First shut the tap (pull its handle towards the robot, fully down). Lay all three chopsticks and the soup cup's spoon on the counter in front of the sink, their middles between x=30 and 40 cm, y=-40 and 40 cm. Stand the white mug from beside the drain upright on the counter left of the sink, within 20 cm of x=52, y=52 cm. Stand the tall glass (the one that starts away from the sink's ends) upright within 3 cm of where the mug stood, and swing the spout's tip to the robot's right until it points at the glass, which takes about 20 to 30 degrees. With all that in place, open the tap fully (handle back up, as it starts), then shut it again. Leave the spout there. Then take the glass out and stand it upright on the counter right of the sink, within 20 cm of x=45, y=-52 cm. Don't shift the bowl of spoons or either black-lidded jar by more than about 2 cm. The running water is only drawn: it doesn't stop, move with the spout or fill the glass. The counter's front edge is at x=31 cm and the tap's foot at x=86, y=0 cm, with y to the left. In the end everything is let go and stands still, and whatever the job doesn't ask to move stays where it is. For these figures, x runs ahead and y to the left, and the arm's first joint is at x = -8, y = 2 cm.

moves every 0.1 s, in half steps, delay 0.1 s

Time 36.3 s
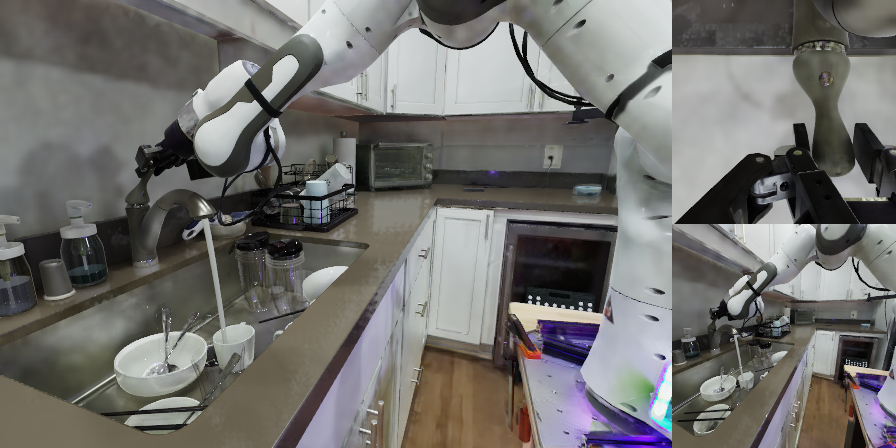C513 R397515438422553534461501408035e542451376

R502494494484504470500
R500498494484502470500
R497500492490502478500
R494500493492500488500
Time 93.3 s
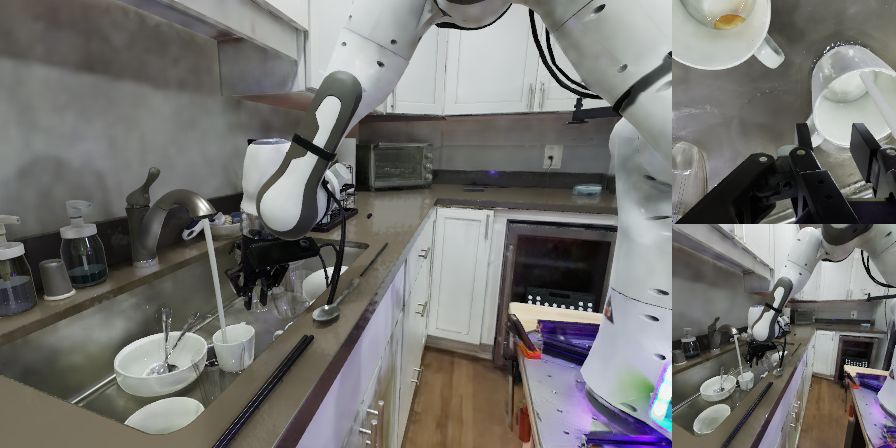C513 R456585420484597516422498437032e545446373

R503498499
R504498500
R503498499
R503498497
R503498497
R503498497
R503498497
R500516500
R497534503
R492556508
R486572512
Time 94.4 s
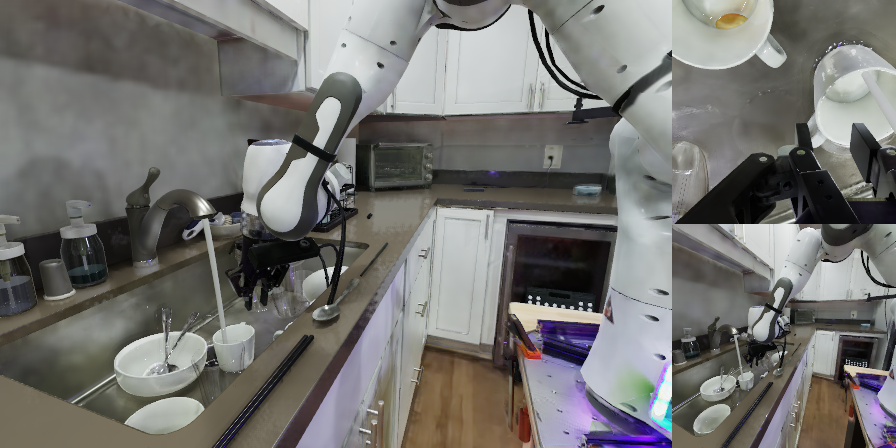C513 R457586420484597516422498437032e544447373

R482562512
R478560512
R476554512
R476548510
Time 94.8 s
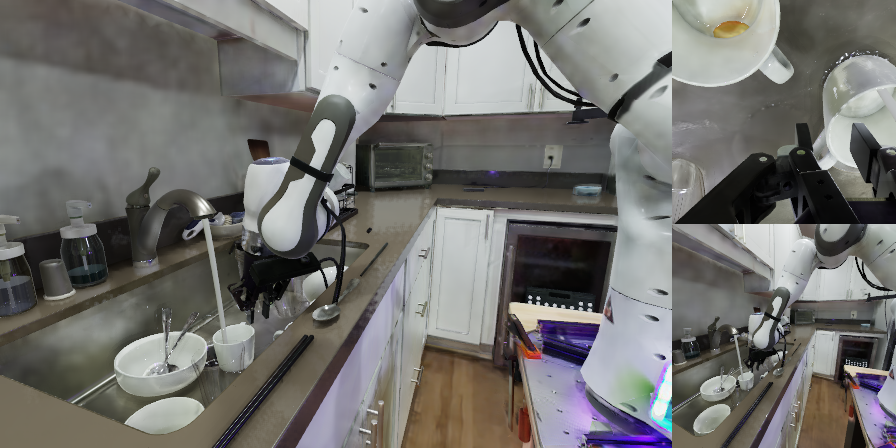C513 R457594421485598516422499437032e541452375

R479542509
R479536509
R482532508
R482530508
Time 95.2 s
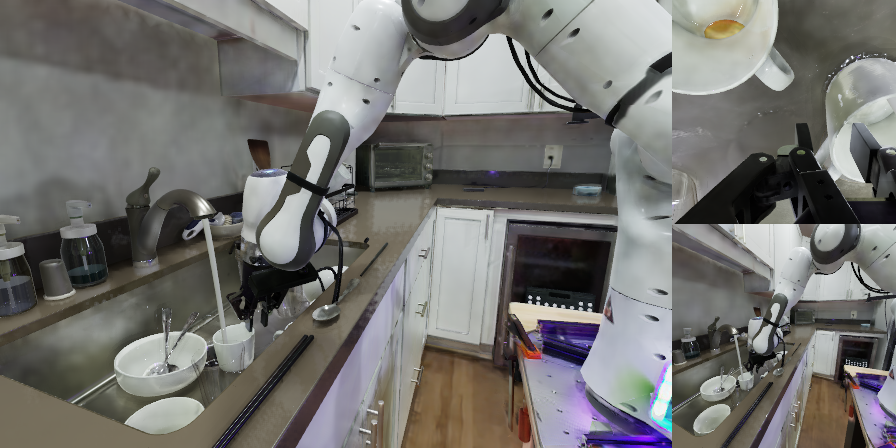C513 R456599422485597517422499437032e539456376

R482528506
R482528506
R485528505
R485522505
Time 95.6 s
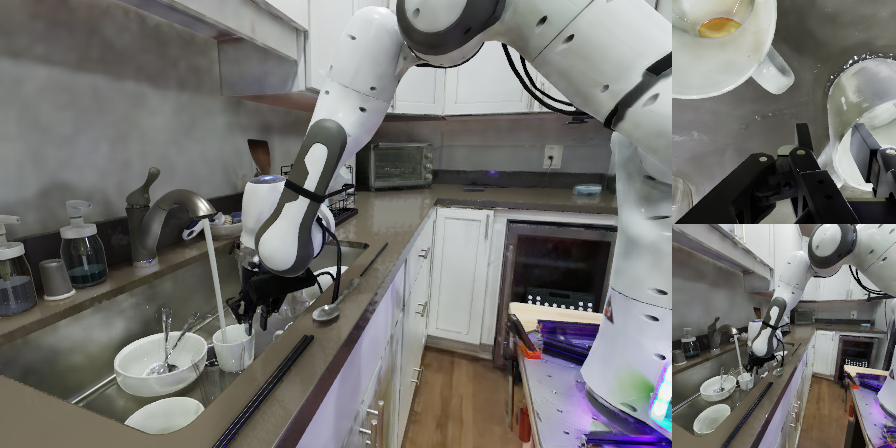C513 R455602423485597517422499437032e537459376

R486518503
R486512503
R488510502
R488508502
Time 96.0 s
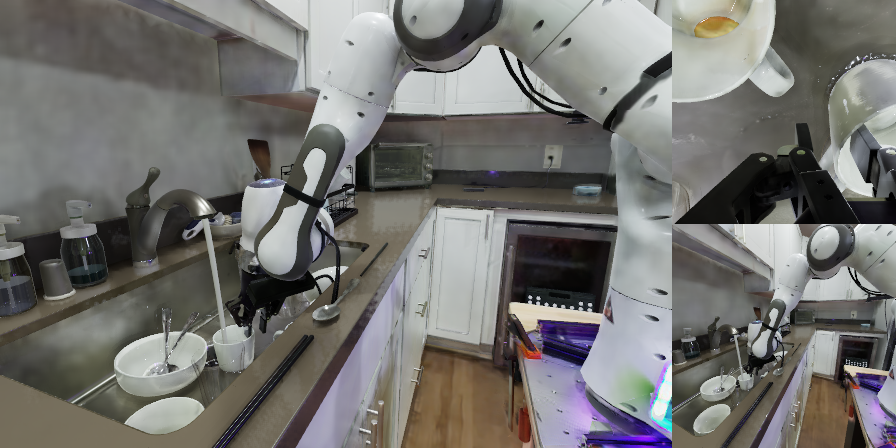C513 R455603423485597517422499437032e537460377

R491508501
R491508501
R494506500
R496504500
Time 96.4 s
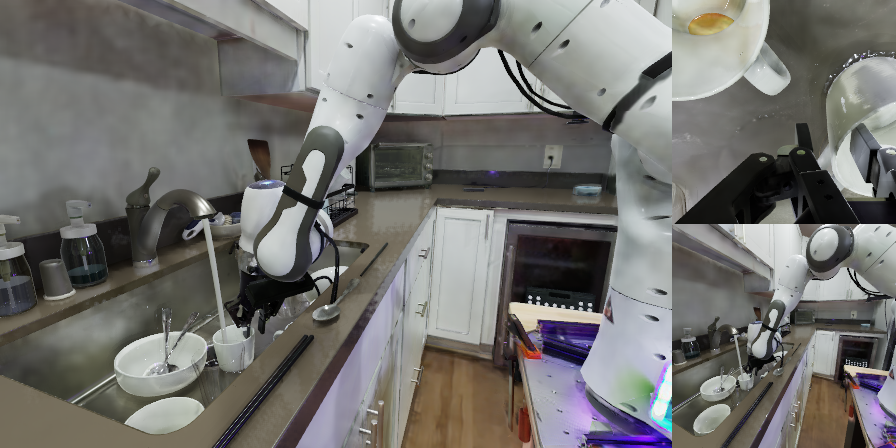C513 R454604423484597517422498437032e536461377

hold
hold
hold
R501500498500500500468
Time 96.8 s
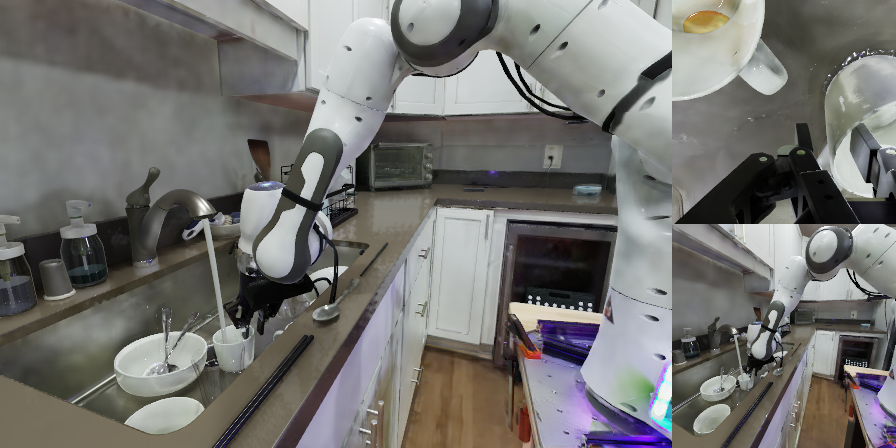C513 R453604423484597517422498437032e536462377

R503502499500500500468
R503502499500498500471
R503502499500498500481
R503500499500498500491
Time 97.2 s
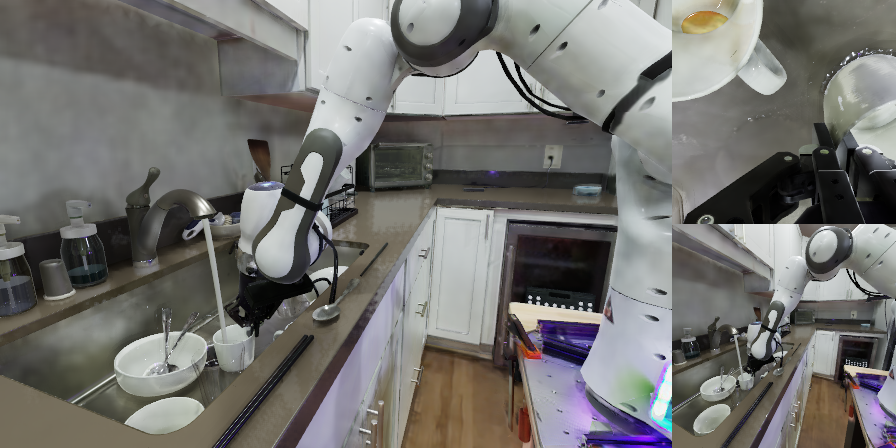C513 R453604423483597516422497438008e536462377

R504502500499500497494
R504502500499500497494
R504502500499500497493
R504502500
R504502500
R504502500
R504502500
R504502500
R504502500
R505502498
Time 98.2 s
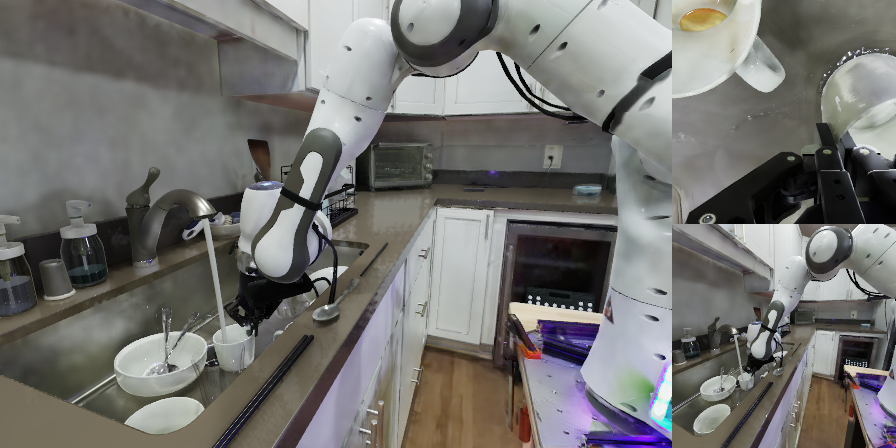C513 R453604424483597516422497437006e536462377

R505502498
R505502498
R506478500
R510452502
R512406496
R510364491501498503494
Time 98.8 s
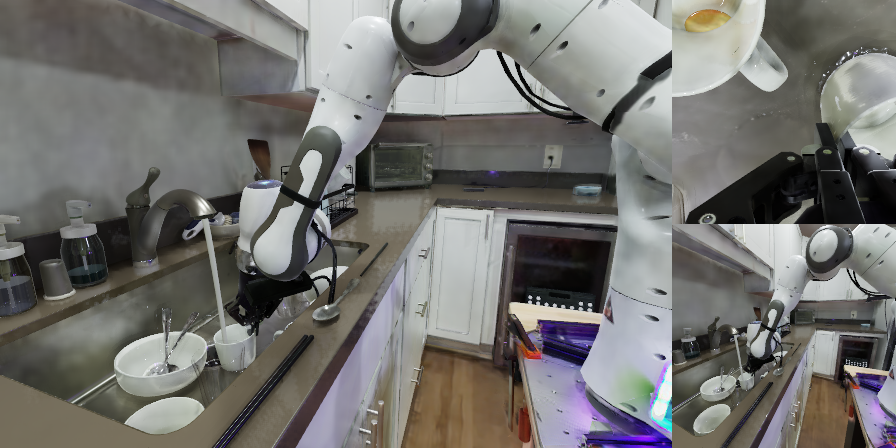C513 R453603424485598516422498437006e537460377

R506334466502498505494
R504356465501498507494
R504354443501496507494
R506354429501496507494
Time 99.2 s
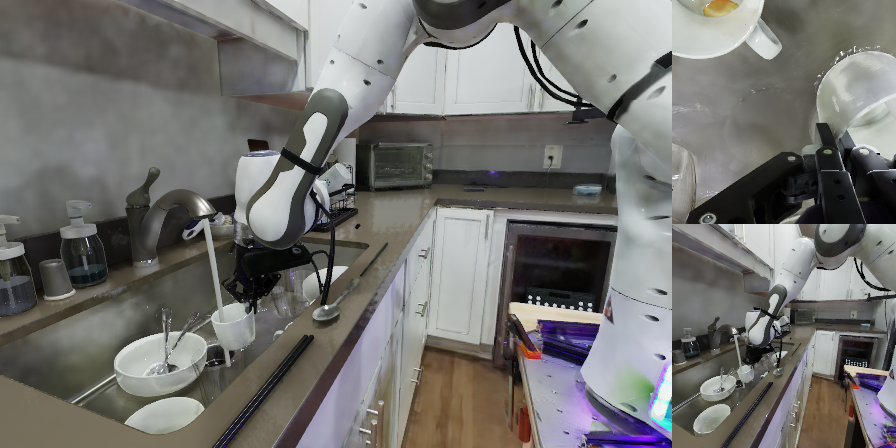C513 R453588422485598515423498436006e542451374

R504346417503496508494
R505374435503498508494
R506372433503500508494
R509372437504500506494
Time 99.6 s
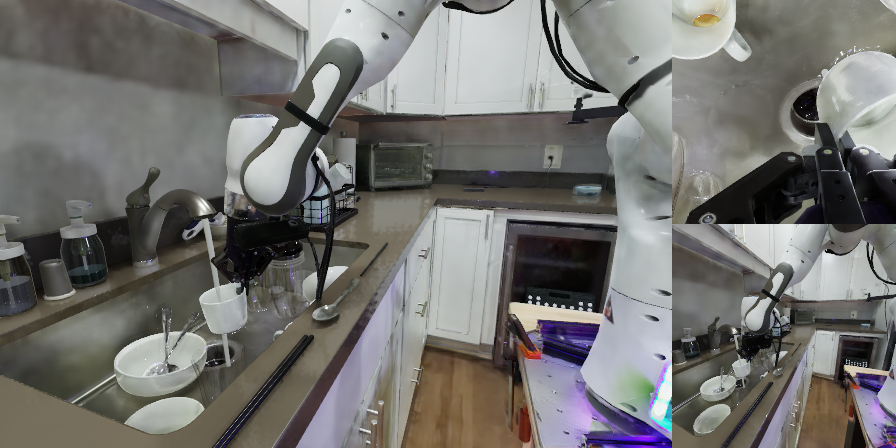C513 R452573411484598514426497433006e549441368

R506374433506502507494
R503376430505502509494
R502386427507502509494
R502398427507500509494
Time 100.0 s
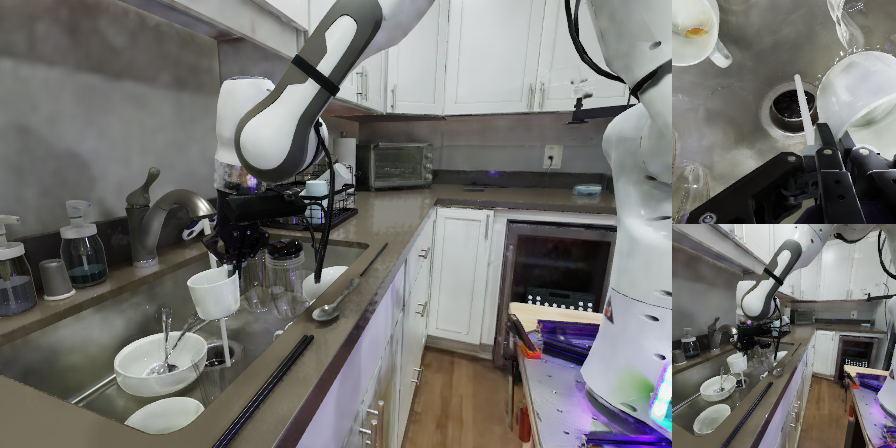C513 R452560401484598513427497432006e556433363

R502410427507500509494
R501418425505502509494
R498424421505502509494
R495428418505502509494
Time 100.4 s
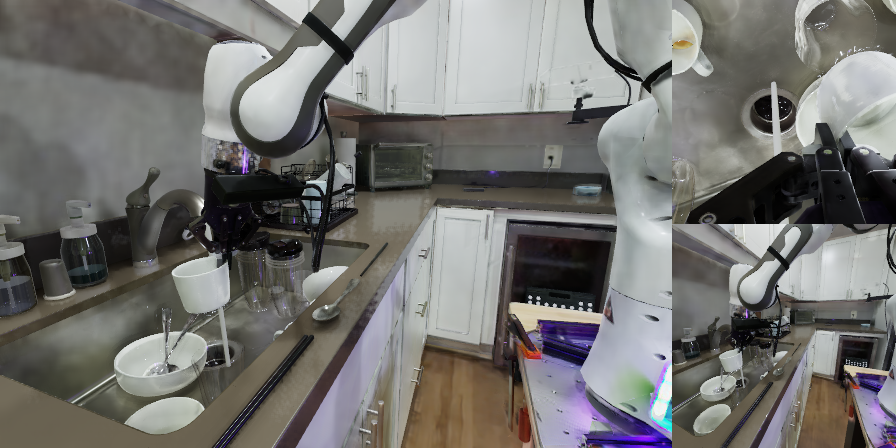C513 R451552389483598513428497430006e561429359

R493436413506502511494
R492442410506502511494
R492446410504502510494
R492448410504500510494
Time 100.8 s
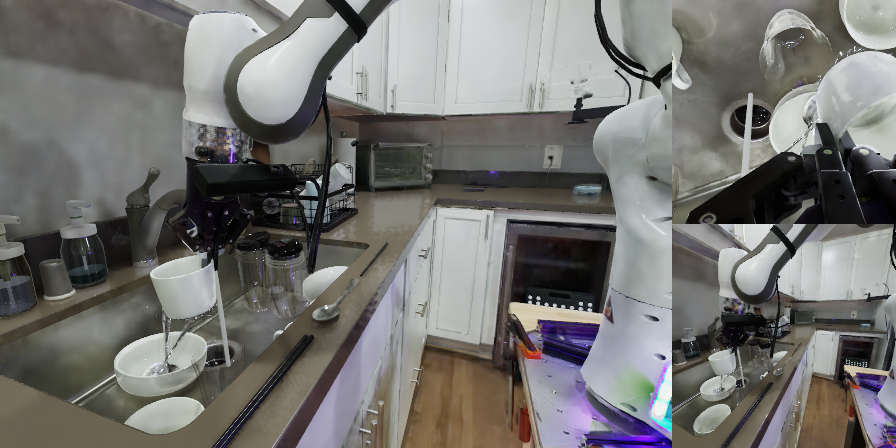C513 R450547375483598514429497429006e564427355

R490448414504500510494
R489448413504502510494
R489448413504502510494
R485448411505502513494
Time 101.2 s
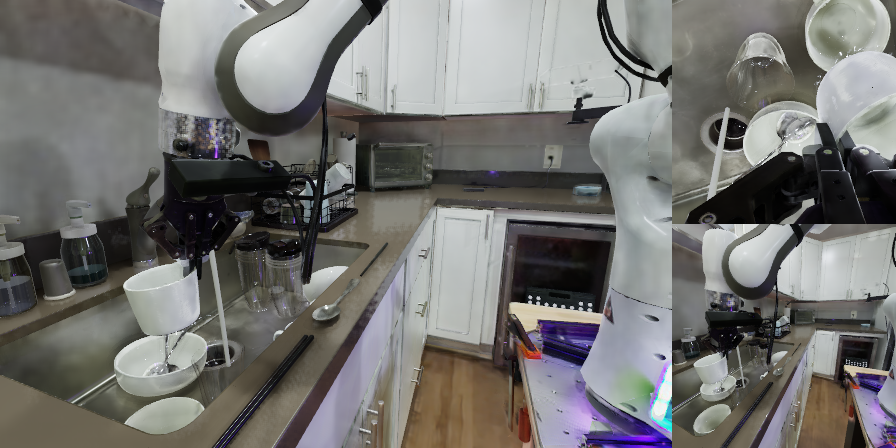C513 R449546361482598513431497428006e565426352

R482448412505502513494
R480446414505502513494
R477446415504502510494
R473444413504502512494
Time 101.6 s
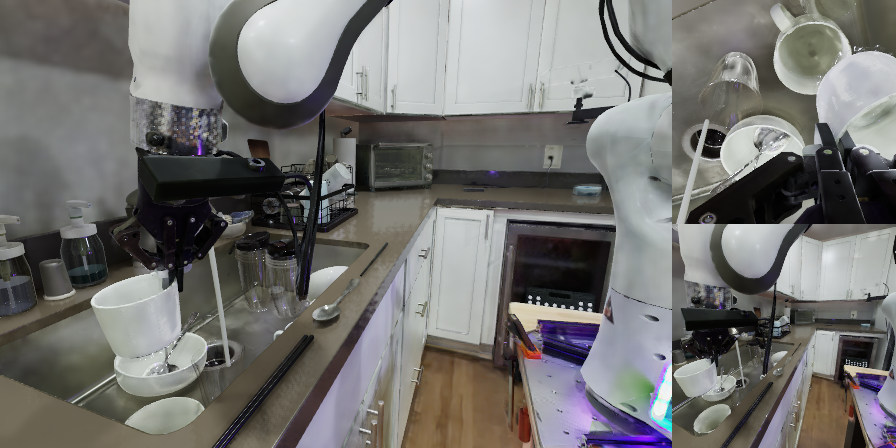C513 R449544347481597513432497427006e566426349

R471448412504502512494
R470454412504502512494
R470466412504502512494
R466476410504500512494
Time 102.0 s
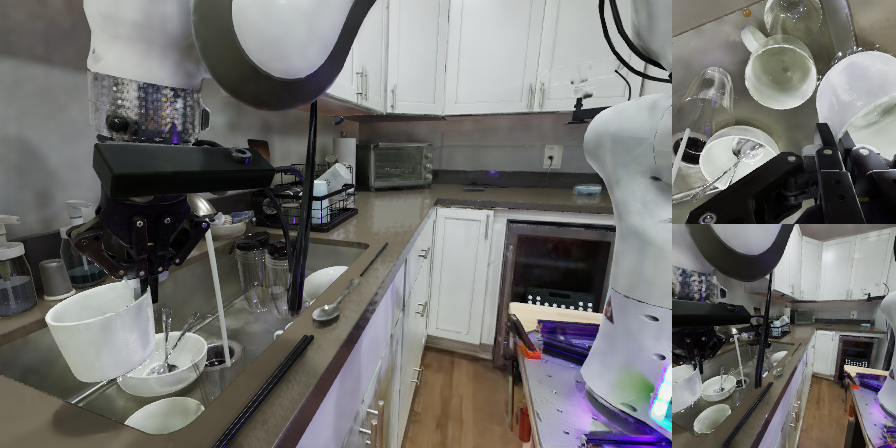C513 R448541333480597513433496425006e565426346

R463492411504500512494
R463504413504502512494
R462514419504502512494
R461518427504502512494
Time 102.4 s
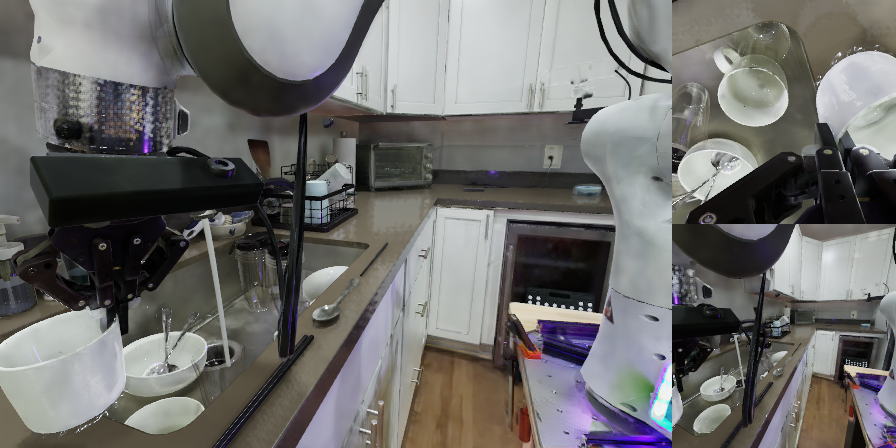C513 R448543320479597513435497424006e563428342

R462508445502502512494
R462508462501502513494
R462506476501504513494
R464506483500504515494
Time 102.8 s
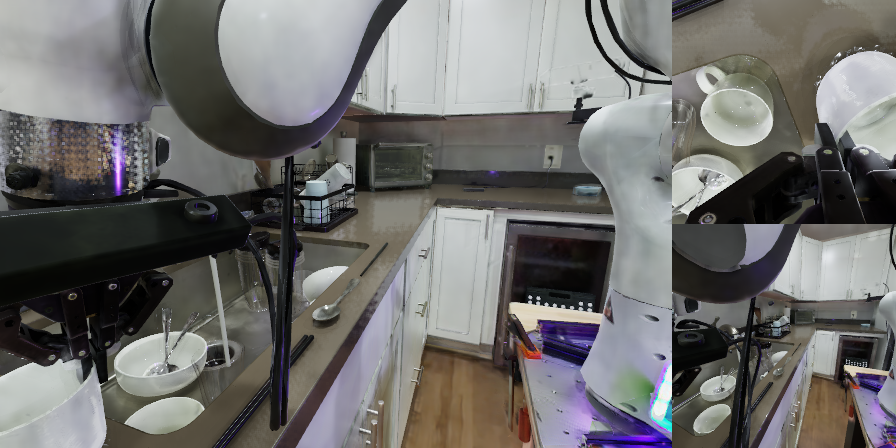C513 R447550313481597514435498424006e558431339

R465498485500502515494
R465494485499502517494
R467490486499502517494
R467490486499502517494
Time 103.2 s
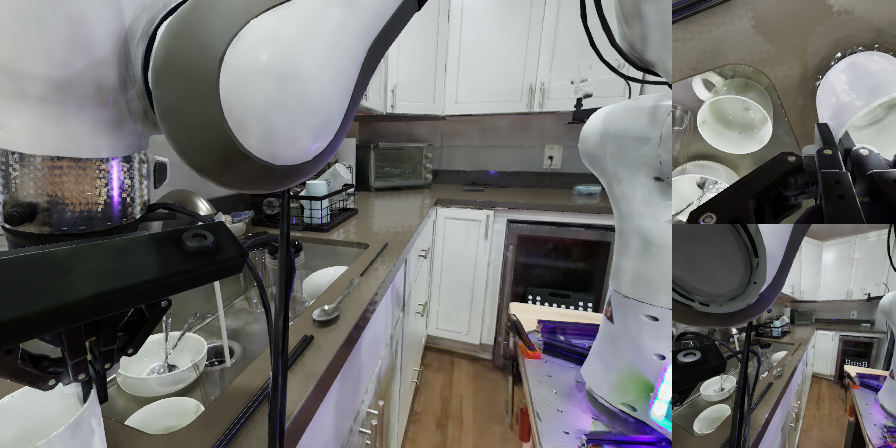C513 R447554313481597515435499424006e556433338

R470494490498502514494
R472500490498502514494
R472504490499502513494
R474504489499502513494
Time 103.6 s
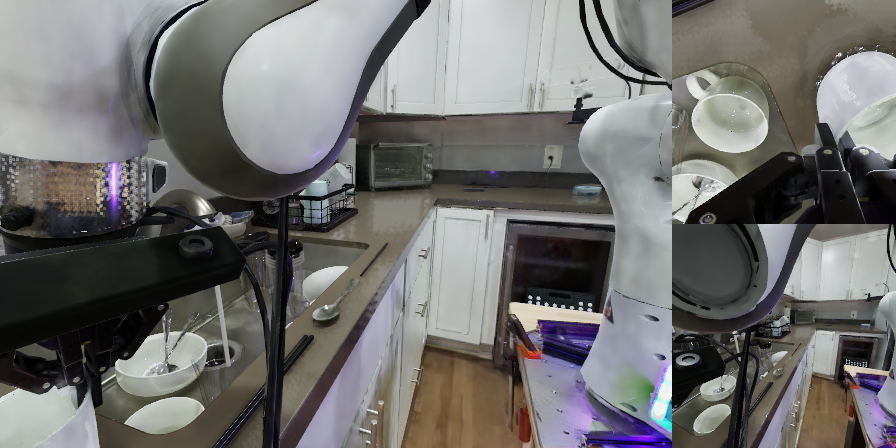C513 R446554312479597514435497424006e556433338

R476504490500502511494
R478504491500502511494
R478502491500502511494
R478502491500502511494
R478502491500502511494
